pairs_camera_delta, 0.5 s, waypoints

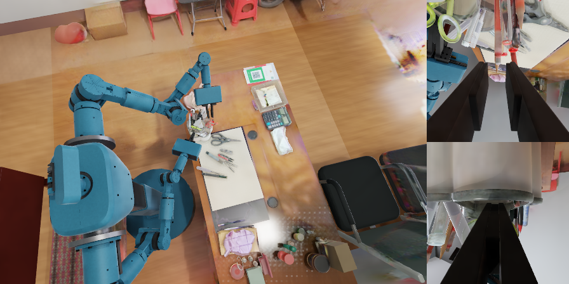R -115 -41 1338, 25 -73 64, -96 -27 8, 0. L -18 -147 1286, 10 93 34, 96 -19 23, 15. Camera 1362, 0 -31 -95

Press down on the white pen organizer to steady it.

R: position x=-2 y=+0 z=+6 rotation rx=+0.1 ry=+0.3 rz=-0.1 | L: position x=+0 y=+1 z=+0 rotation rx=-0.1 ry=-0.1 rz=+0.0 grip=-1
